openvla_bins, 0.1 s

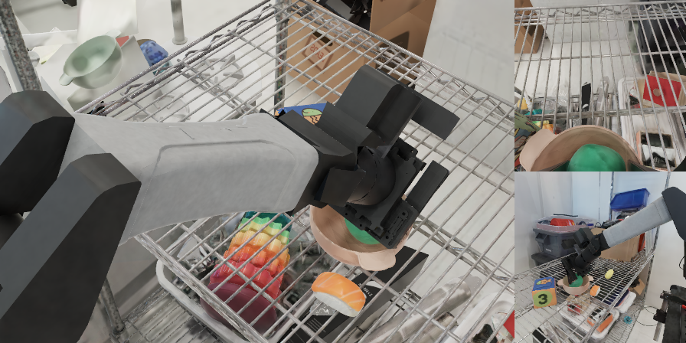R 138 52 702, 51 10 85, 69 55 -48, 65. Camera 605, 0 -66 -75

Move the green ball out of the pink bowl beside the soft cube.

128 128 128 128 128 128 190
